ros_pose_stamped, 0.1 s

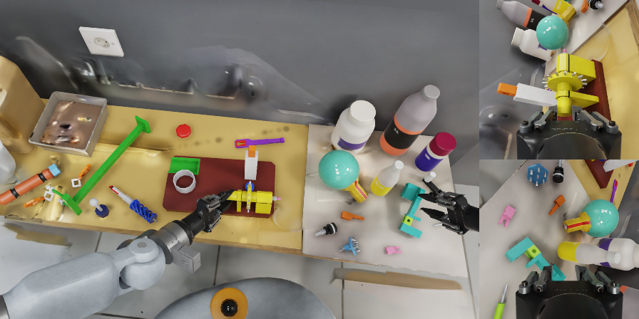R 307 -521 117, 63 23 -74, 71 21 67, 38. L 449 -66 76, 52 -76 -40, -48 12 -87, 24. Camera 84 -4 991, 45 -10 -89, -23 -97 0
right_pose: {position: {x: 0.3069, y: -0.5207, z: 0.1173}, orientation: {x: 0.552, y: 0.753, z: 0.299, w: 0.196}}
right_gripper: {position: 0.0375}
left_pose: {position: {x: 0.4492, y: -0.0656, z: 0.0758}, orientation: {x: -0.377, y: 0.746, z: -0.545, w: 0.074}}
left_gripper: {position: 0.0239}

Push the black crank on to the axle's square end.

right_pose: {position: {x: 0.2950, y: -0.5536, z: 0.1095}, orientation: {x: 0.611, y: 0.707, z: 0.310, w: 0.175}}
right_gripper: {position: 0.0378}
left_pose: {position: {x: 0.4480, y: -0.0705, z: 0.0738}, orientation: {x: -0.376, y: 0.747, z: -0.544, w: 0.070}}
left_gripper: {position: 0.0000}
